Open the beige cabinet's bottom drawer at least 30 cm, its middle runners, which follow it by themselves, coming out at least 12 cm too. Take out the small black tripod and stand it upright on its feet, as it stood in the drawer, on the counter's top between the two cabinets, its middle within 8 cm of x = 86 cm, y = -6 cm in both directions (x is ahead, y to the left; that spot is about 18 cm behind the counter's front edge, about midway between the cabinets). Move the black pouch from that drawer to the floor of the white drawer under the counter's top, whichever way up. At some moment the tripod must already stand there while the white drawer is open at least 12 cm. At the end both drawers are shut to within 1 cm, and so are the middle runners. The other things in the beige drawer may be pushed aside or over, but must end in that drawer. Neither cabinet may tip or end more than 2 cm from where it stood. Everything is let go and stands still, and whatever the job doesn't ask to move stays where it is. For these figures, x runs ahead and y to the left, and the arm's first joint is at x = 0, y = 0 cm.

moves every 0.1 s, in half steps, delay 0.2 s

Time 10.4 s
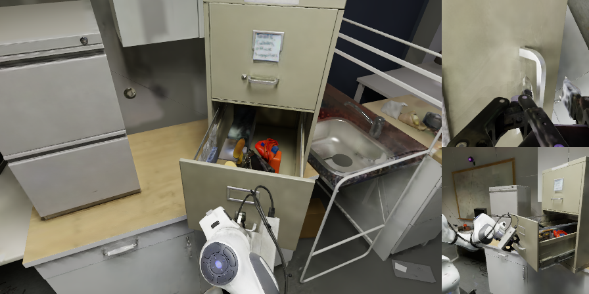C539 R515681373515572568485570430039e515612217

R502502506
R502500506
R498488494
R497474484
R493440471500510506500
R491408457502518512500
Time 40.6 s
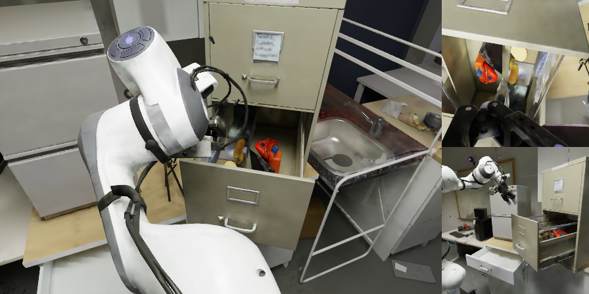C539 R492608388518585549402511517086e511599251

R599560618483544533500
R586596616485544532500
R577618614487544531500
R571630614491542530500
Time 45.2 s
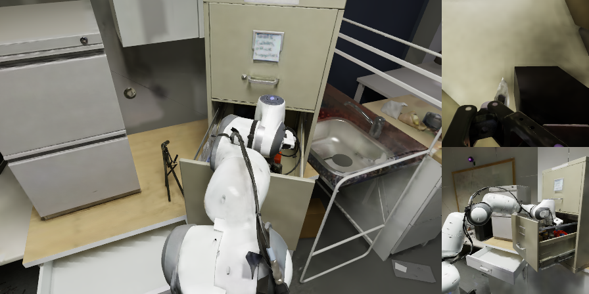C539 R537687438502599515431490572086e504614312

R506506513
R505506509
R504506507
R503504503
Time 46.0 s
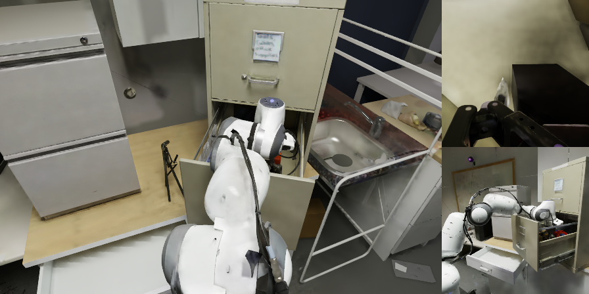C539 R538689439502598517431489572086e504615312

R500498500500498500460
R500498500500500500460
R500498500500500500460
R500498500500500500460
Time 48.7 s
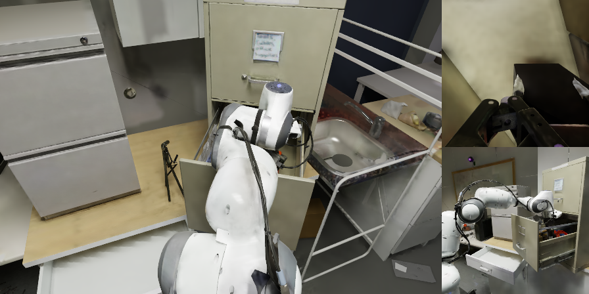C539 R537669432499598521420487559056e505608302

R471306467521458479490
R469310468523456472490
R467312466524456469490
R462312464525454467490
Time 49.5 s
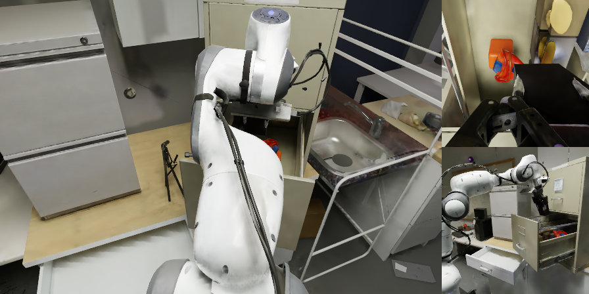C539 R525614422502592540401496514056e505601287

R376422457502444447490
R364458459497446444490
R358478460495448443490
R355488459494448441490
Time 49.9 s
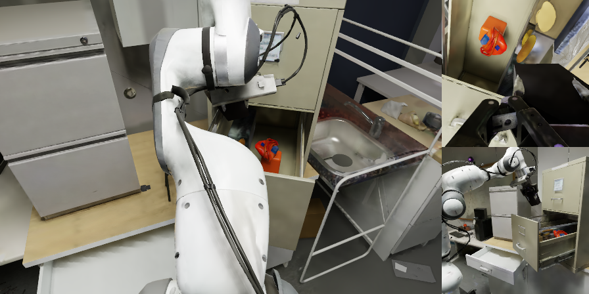C539 R507599415510589544403518484056e502600282

R357490457492448442490
R359494456492448442490
R362496459492450442490
R370512465492450442490
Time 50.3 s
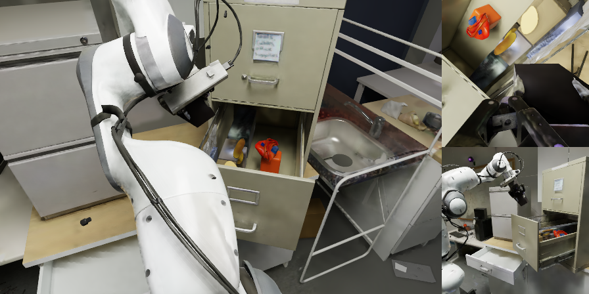C539 R482599408522588542420541456056e497600280

R375526470491448444490
R391552473487448445490
R404572473485448444490
R423600476481450445490
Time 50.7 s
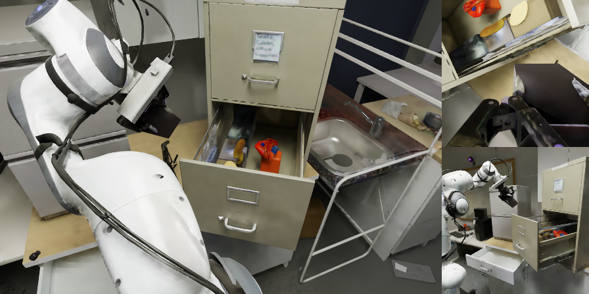C539 R460604401533584542448554433055e491600280

R435622474479452446490
R453638477478454450490
R464648480479456452490
R472652484480454456490
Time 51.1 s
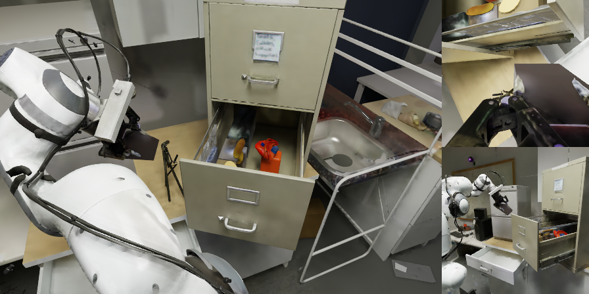C539 R446623396544581539481551416055e487601281

R472654486481454458490
R471654486481454458490
R468654485481454458490
R464656486481452460490
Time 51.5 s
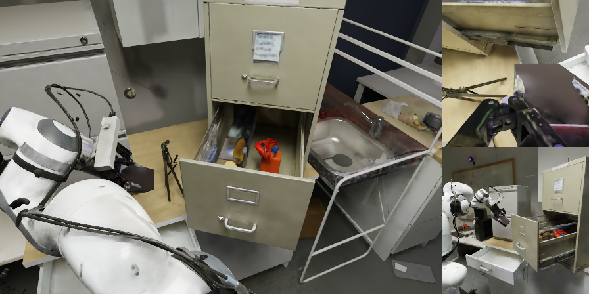C539 R441650392554577534508536407055e485601281

R463656488479452460490
R462656491480454462490
R463654495480456464490
R465650501485460471490
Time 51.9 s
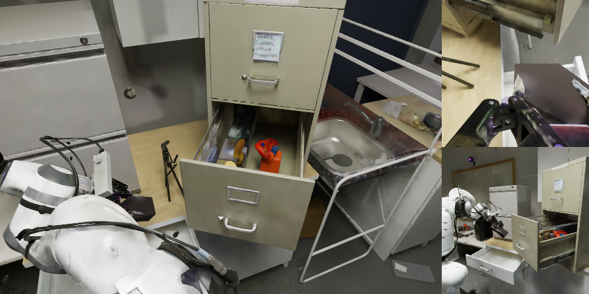C539 R437677388563570534533515407055e480604286

R468646506488464476490
R474638510493470483490
R479632515496474489490
R483626520500480494490e458536532
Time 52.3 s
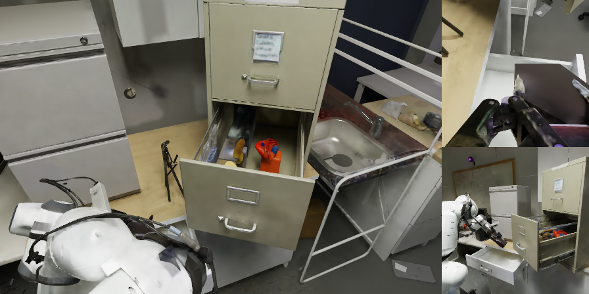C539 R435703385569563535548496412055e473609293

R486622521506486498490e460538531
R489616524509490501490
R491612524512492505490
R489602524512492505490
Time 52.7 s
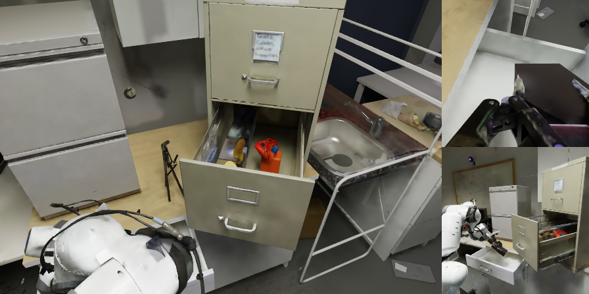C539 R435724386571561536553488416055e467616301

R489594524513492507490
R484576524511492507490
R481562525511492507490
R478542524511492507490
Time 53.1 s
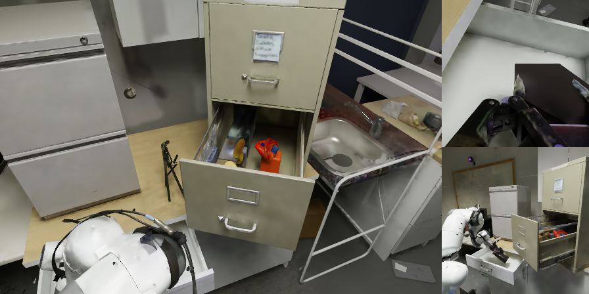C539 R437742386571561536553488416055e462623306

R476530524511492507490
R476514522511492507490
R475502520511494507490
R475494520513494507490
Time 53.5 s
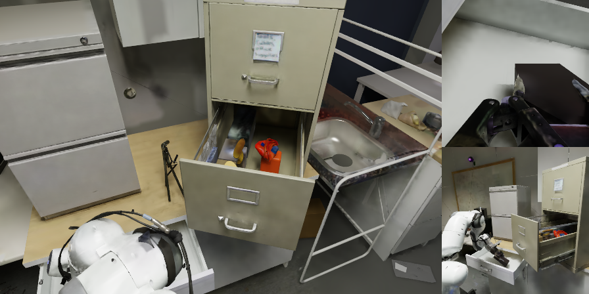C539 R438751387571560536553487416055e460627310

R474492518513494507490
R476490518511492507490
R478492515511492507490
R481492512508494506490
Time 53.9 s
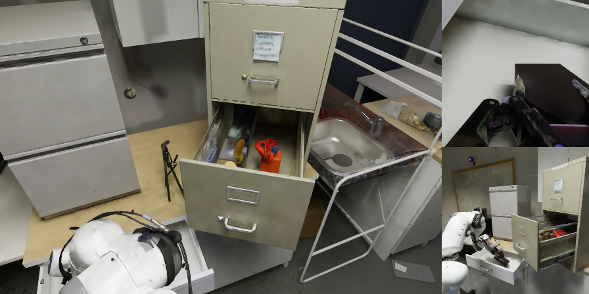C539 R438751388571561537553488416055e459628310

R489492505506496505490
R494492502
R500492500
R504494499
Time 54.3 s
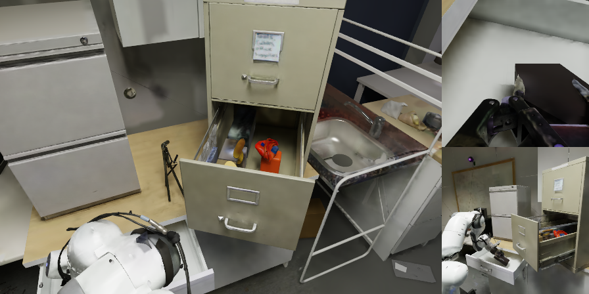C539 R435751390568561541556493417055e459628310

R506494498
R505498496
R505500494
R503500495
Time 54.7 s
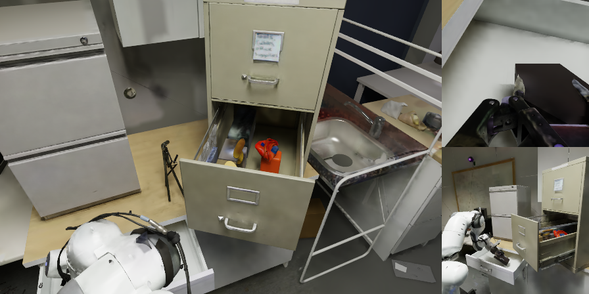C539 R435750390568561541556494417055e459628309

R503500497
hold
hold
hold
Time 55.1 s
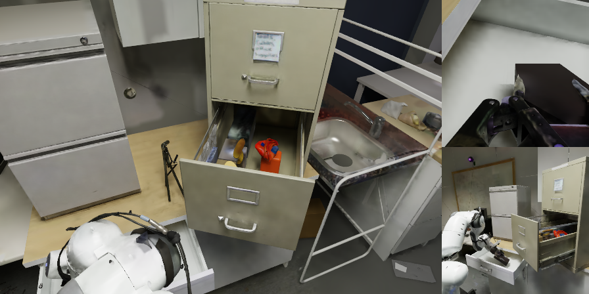C539 R435750390568561541556494418055e459627309

hold
R498516501
R498532501
R498546501
R499558503
R499550504
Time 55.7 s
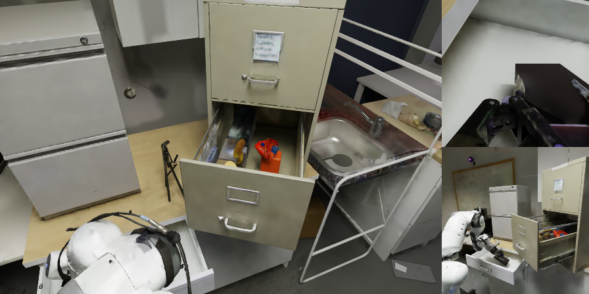C539 R435751389567561541557493418055e459627309

R498536507
R495522510502502499528
R494516508502502499528
R494516508502502499528
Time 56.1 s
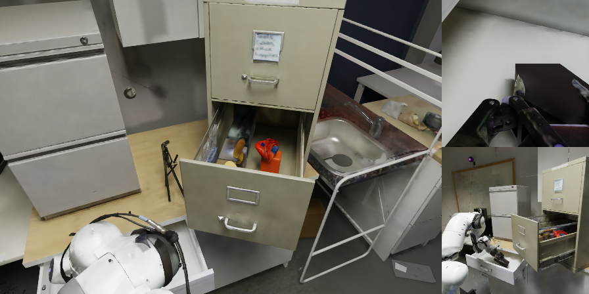C539 R436756389567561542557493418054e458630310

R495514506501502497521
R497508505499500498513
hold
R500496500
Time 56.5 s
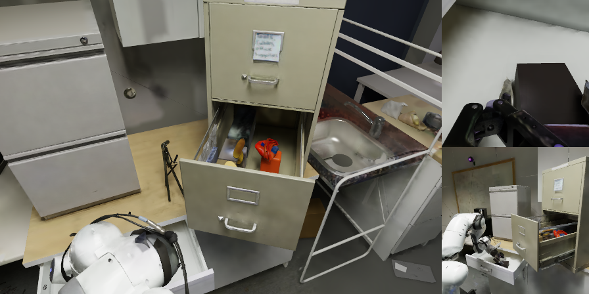C539 R435758390567561541556494418080e457631311

R501492497
R501492497
R503492495
R503494495
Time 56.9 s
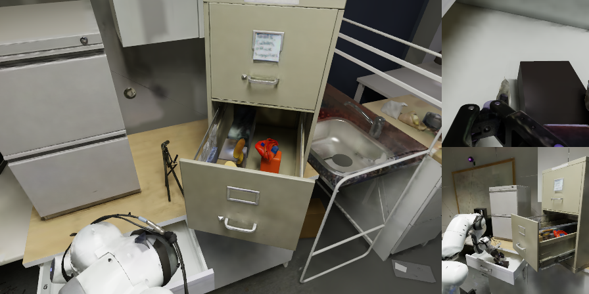C539 R435759390567561541556494418083e457632312

R501494497
R501494497
R501480497
R499464496
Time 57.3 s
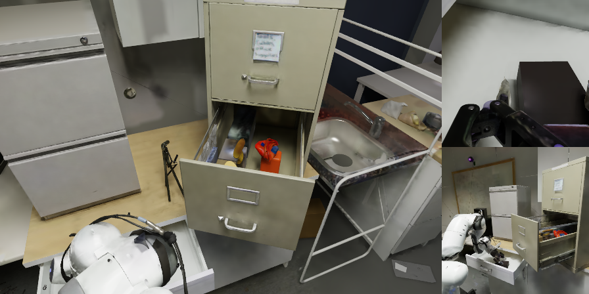C539 R435758390568561541556494418083e457632312

R496432493
R491406486501500502500
R504380465507502515500
R516366443511504528500
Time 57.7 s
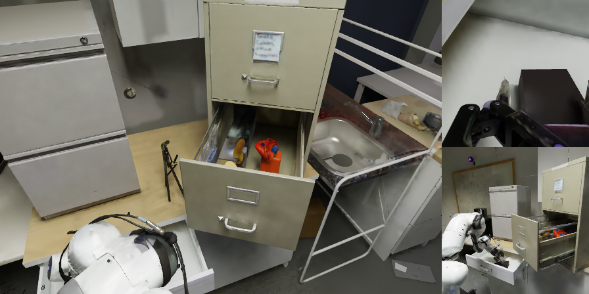C539 R434753391568560543557494418083e458629310

R533368425516504539500
R543376415521504548500
R547406421517504543500
R545432429513504536500
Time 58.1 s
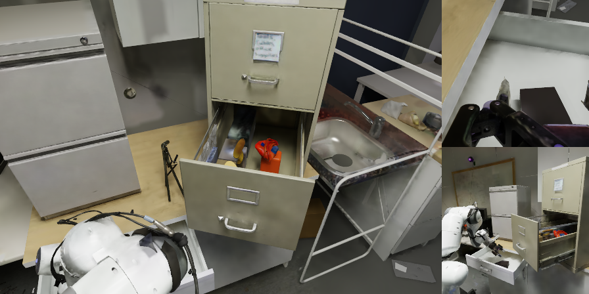C539 R434734388562562547557506418083e466617301

R531466446506504525500
R518492463502504518500
R507508475500504513500
R501514483499504511500
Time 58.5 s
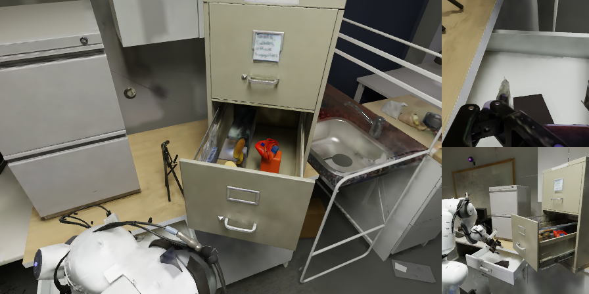C539 R439722381554566552555520419083e478605288

R498514486499504511500
R496512489499502511500
R499508490498502507500
R500502494
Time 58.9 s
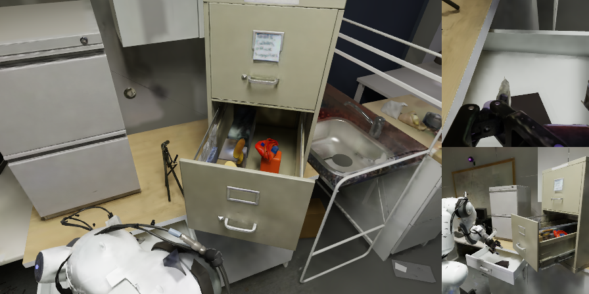C539 R439722379552568552554521418083e479604286

R501498496
hold
hold
hold
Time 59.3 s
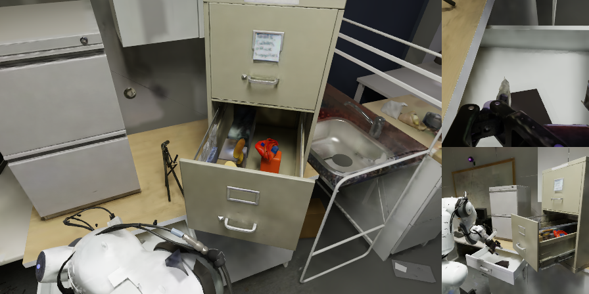C539 R439723378551569551552522418083e480604286

hold
hold
R506502492502502506460
R513504481505504511460
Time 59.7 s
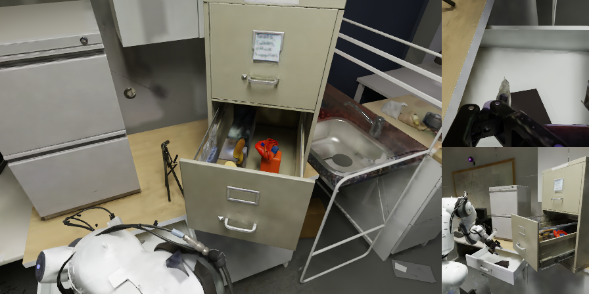C539 R440723378551569551552522418083e480604286

R531506457512510524460
R547506435517514535460
R564504415522516543460
R575502403527518548460
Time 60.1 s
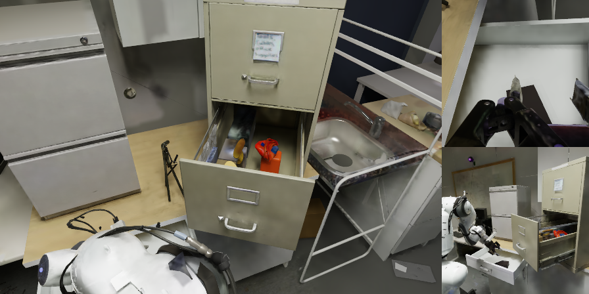C539 R441725375547572551547528416057e483603283

R582504401531516551460
R582506399531516553465
R573528412533512553474
R561546427534508550483
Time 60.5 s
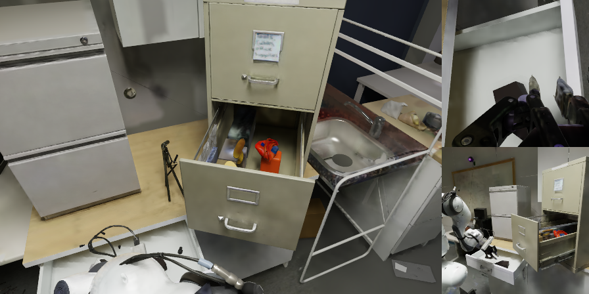C539 R449728361535576555529547417021e493598271

R543574449535502544492
R525596471531498539500
R506608492529494533500
R492622507528490529500e399528655
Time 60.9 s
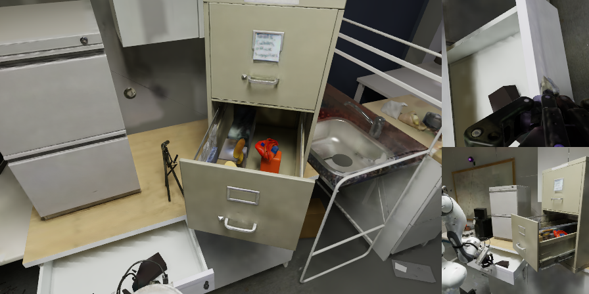C539 R459735350519571568513567426000e499598262

R483628518529490525500
R472634523529488525500
R456610539520488519500
R445586553513490515500
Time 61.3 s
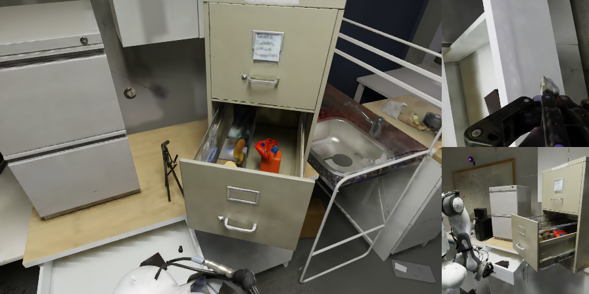C539 R463750348508562578504578438000e490600276

R444554561509492510500
R449528564508494506500
R459514565507496502500
R466506565505496503500
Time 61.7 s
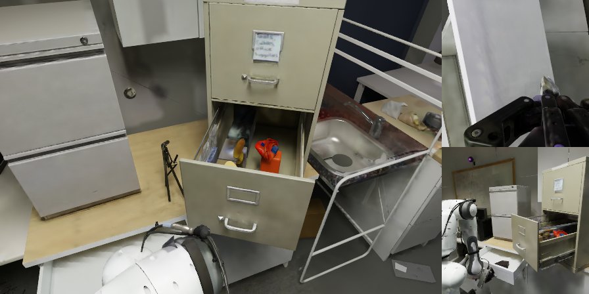C539 R459761351501558582501582442000e479607293

R467504577504496501500
R465506588
R451504620504494499500
R438502651505494496500
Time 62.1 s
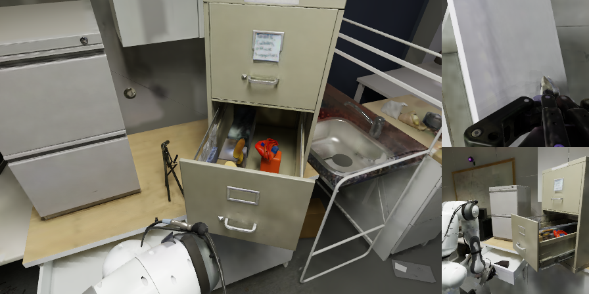C539 R456762357501557582499582443000e477609297

R427502678505494496500
R420502694507494496500
R416502702508492498500
R415504705510492497500
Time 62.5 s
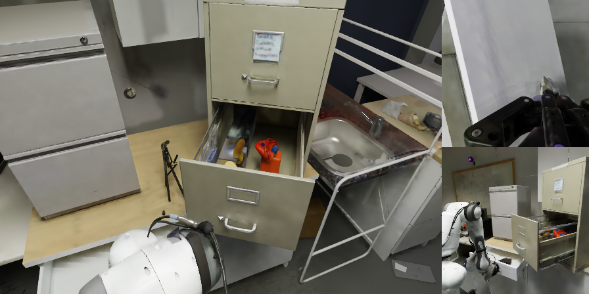C539 R450762370501559581498581441000e477612301

R416504702509492495500
R417504698509492495500
R424504679507492496500
R432504659507494496500
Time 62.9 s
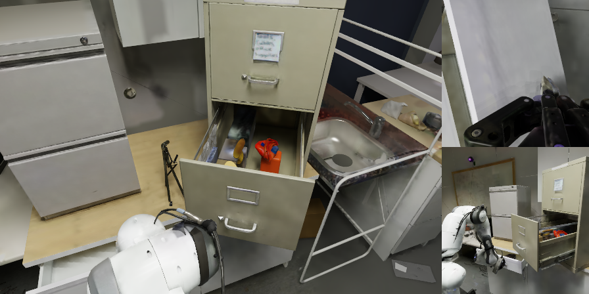C539 R441762392501558581498581442000e476618310

R442504631507494496500
R451504612506494494500
R455504598506494494500
R459504590505496494500
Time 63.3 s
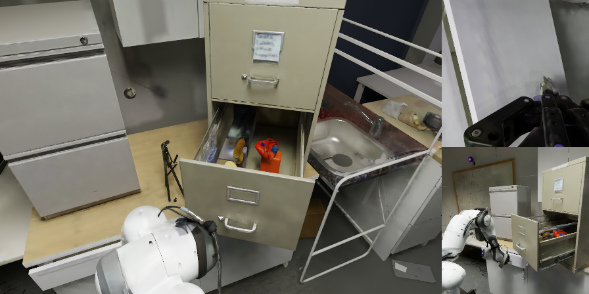C539 R434762410500558582498582442000e474625317

R461504583505496494500
R462504581505494494500
R468506566506494494500
R473506554506494494500
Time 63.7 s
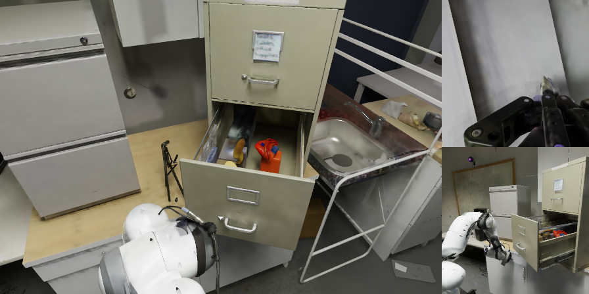C539 R431762418500558581498581442000e474628320

R477502547507494496500
R478500549509494495500
R478500549509494495500
R478500549509494495500
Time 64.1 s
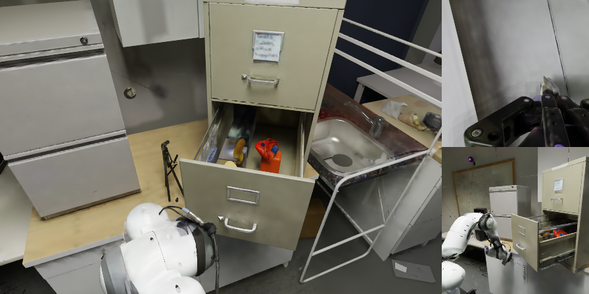C539 R430762419500559581498581441000e473630321

R478500549509494495500
R478500549509494495500
R478500549509494495500
R478500549509494495500
R478500549509494495500
R478500549509494495500
R478500549509494495500
R500500500500500500500
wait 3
R501498504
R501498504
R507496489
R513492475
R528484441
R538474415
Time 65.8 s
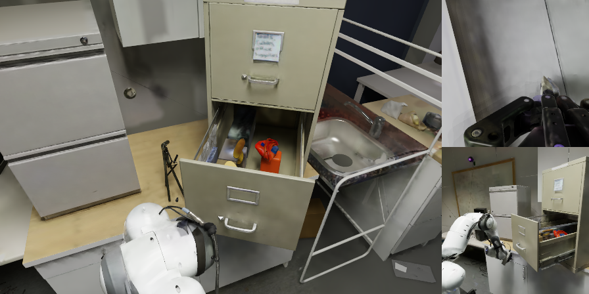C539 R430763418500560580497580440000e474629320

R545440390506504498500
R547408374508506498500
R546376366508510498500
R548356364509514495500
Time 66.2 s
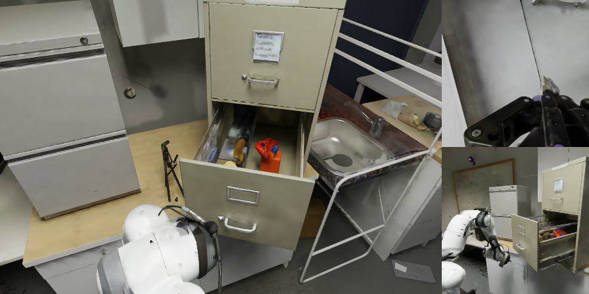C539 R435761407501561579496579439000e476623314

R551348363509514495500
R554346364508514491500
R563344372510514491500
R569342380510514491500
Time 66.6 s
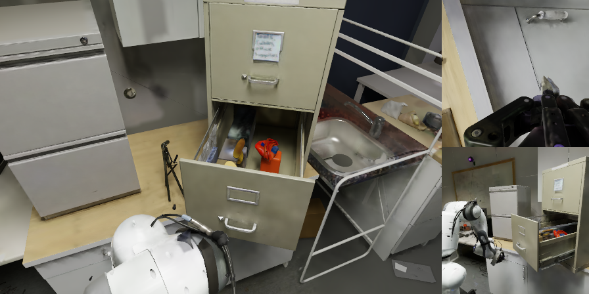C539 R440744388507562579491579439000e482608296

R583336403512514490500
R595330420512516490500
R607326452513516490500
R614328475516516491500
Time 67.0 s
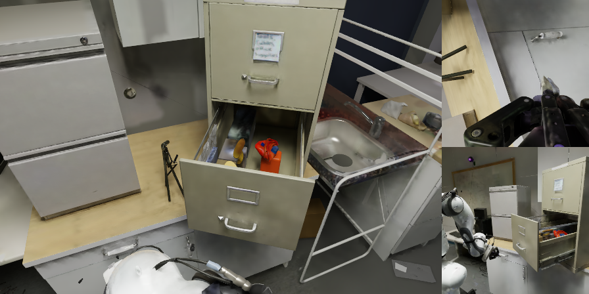C539 R449724371515561578487579441000e495599270

R622334502516516491500
R630344520514516491500
R630354535512516492500
R626360542510516493500
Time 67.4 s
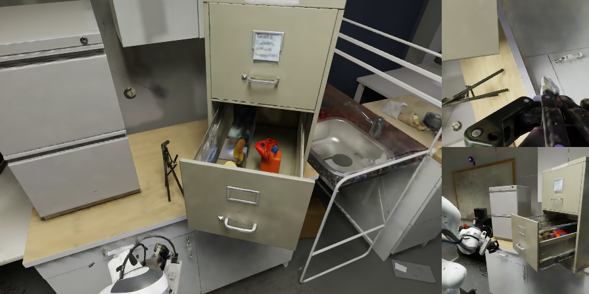C539 R463700369524555580483583447000e511600244

R608392552508512491500
R591420564506508492500
R564452566502506493500
R543474570500502494500
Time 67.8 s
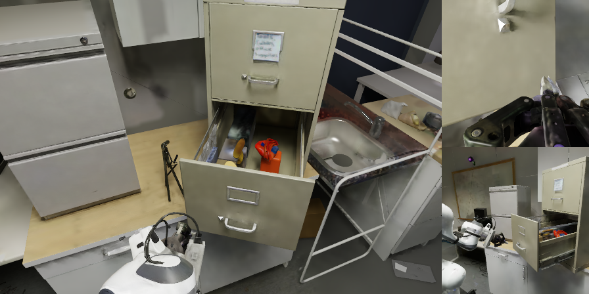C539 R481682374530550581480586454000e519605231

R524488564500498494500
R513494561498496492500
R509496556498496494500
R506494555500498494500
